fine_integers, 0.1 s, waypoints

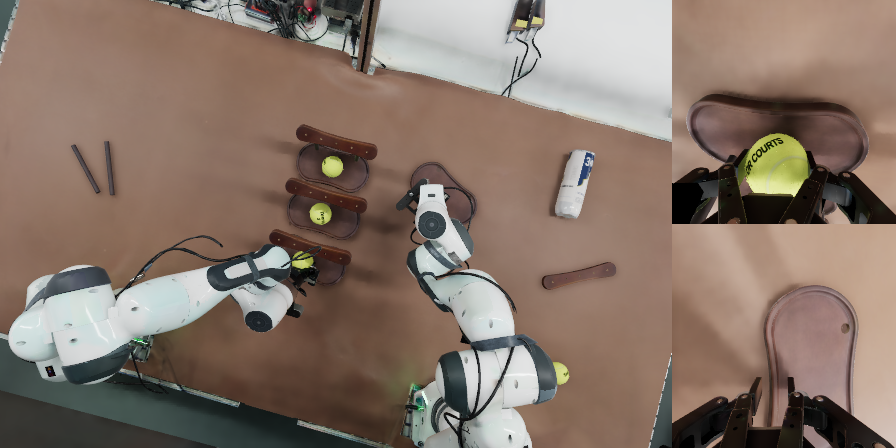R 588 -333 26, 28 -14 -95, 85 -43 31, 30. L 302 19 46, 45 -13 -88, 2 99 -14, 64. Camera 367 -64 1436, 6 1 -100, 28 -96 1
58845,-33278,2588,24381,14954,2358,2993,30152,1889,4577,-216,26699,-1963,6361

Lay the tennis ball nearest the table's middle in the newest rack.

58627,-33241,2588,24435,15003,2338,3034,31216,396,4160,-160,26430,-2389,2362
